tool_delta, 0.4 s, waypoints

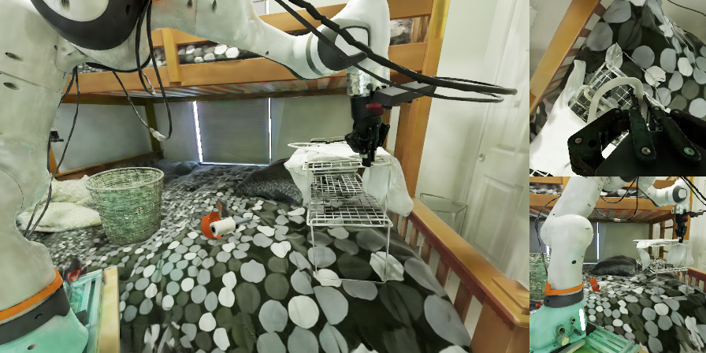R 263 134 542, 16 98 8, -88 18 -43, 10. Camera 523, -1 29 96, 100 4 0

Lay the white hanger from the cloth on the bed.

R499504499499500500490
